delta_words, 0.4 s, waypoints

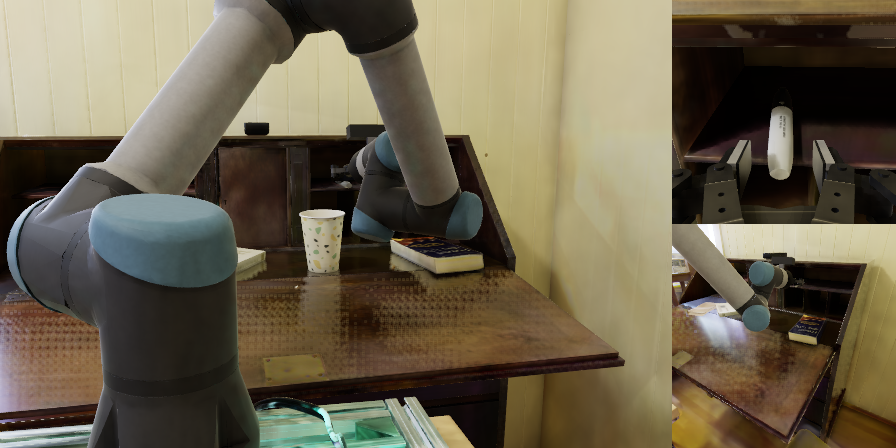R 34 117 1217, -26 26 93, 96 1 27, 42. Camera 280, 0 18 98, 100 0 0

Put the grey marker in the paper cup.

R left 11 down 8 away 36 close 1
